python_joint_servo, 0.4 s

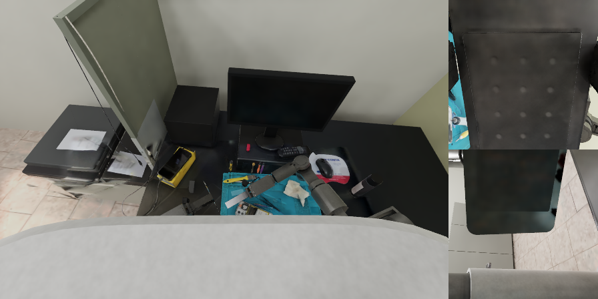R joints 125 -84 -118 -45 92 95 -34, 313 -26 169, -40 87 -30, 38 -14 -91, 94. L joints -71 -81 132 -76 30 -43 -97, 330 57 167, 46 -88 11, -24 0 97, 72. Torso joints 371. Base. Camera 63 0 910, 56 0 -83, 0 -100 0
right.servo_j([2.180, -1.458, -2.061, -0.781, 1.607, 1.656, -0.589])
right.gripper.move(0.094)
left.servo_j([-1.245, -1.412, 2.309, -1.322, 0.526, -0.750, -1.689])
left.gripper.move(0.072)
torso.move(0.371)
base.move(0.000, 0.000, 0.000)

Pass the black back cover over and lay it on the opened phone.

right.servo_j([2.180, -1.465, -2.056, -0.750, 1.622, 1.662, -0.610])
left.servo_j([-1.268, -1.431, 2.308, -1.265, 0.522, -0.823, -1.663])
left.gripper.move(0.067)
